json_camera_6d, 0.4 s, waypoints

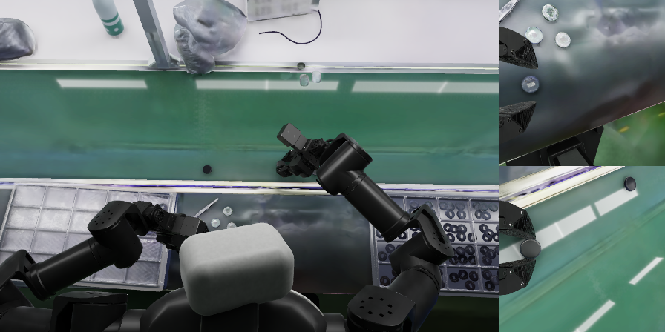R 100 -5 1325, -41 7 91, 52 -80 30, 27. L -127 227 1201, 49 45 74, -28 89 -36, 45. Camera 1245, -1 -37 -93
{"right": {"position": [0.100, -0.005, 1.325], "rotation": [-0.748, -0.596, -0.293, 0.519, -0.800, 0.302], "gripper": 0.027}, "left": {"position": [-0.127, 0.227, 1.201], "rotation": [0.825, 0.033, -0.565, -0.279, 0.892, -0.355], "gripper": 0.045}}

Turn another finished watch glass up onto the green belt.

{"right": {"position": [0.100, -0.003, 1.326], "rotation": [-0.748, -0.596, -0.293, 0.519, -0.800, 0.302], "gripper": 0.045}, "left": {"position": [-0.127, 0.229, 1.206], "rotation": [0.825, 0.034, -0.564, -0.279, 0.893, -0.353], "gripper": 0.045}}
